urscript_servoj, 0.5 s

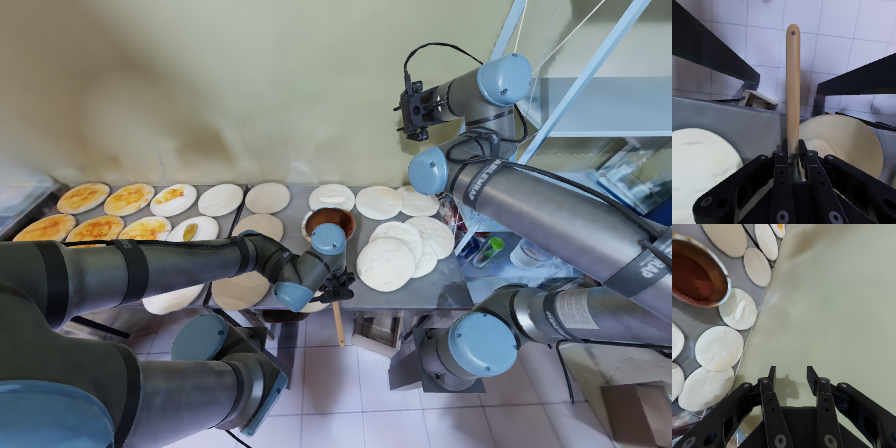R joints -59 -72 -118 -27 84 -87, 534 -172 444, 74 34 -57, 52 24 82, 50. L joints -124 -81 -145 -42 90 136, 185 20 54, 1 -1 -100, -17 98 -1, 20. Camera -111 1 771, 62 1 -78, 1 -100 -1
servoj([-1.0262, -1.2497, -2.0597, -0.4649, 1.4622, -1.5112]) # right
rq_move(109) # right
servoj([-2.1646, -1.4169, -2.5348, -0.7246, 1.5782, 2.3682]) # left
rq_move(198) # left

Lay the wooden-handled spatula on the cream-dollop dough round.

rq_move(111) # right
servoj([-2.0795, -1.3246, -2.5787, -0.7724, 1.5788, 2.3281]) # left
rq_move(255) # left
